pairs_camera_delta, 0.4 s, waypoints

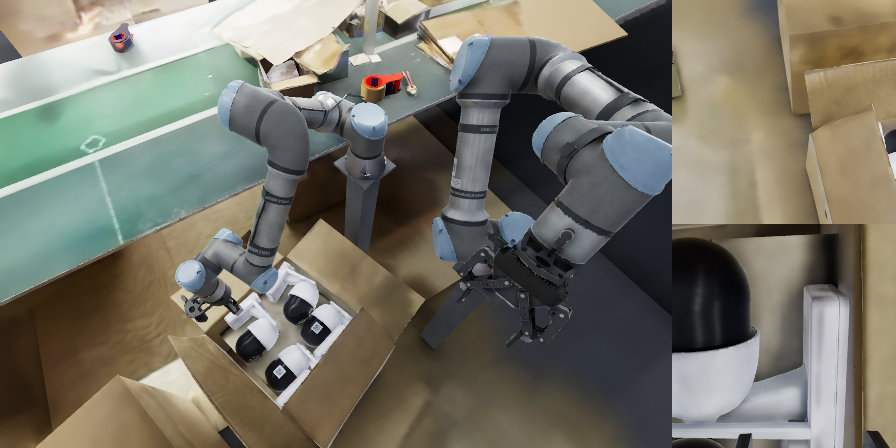R -345 270 1212, 12 45 89, -72 -58 39, 56. L 228 155 561, -37 76 54, -67 -62 42, 88. Camera 995, 0 -53 -85

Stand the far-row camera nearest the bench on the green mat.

R: position x=-1 y=+6 z=+7 rotation rx=+0.3 ry=+0.0 rz=-0.2 grip=+1
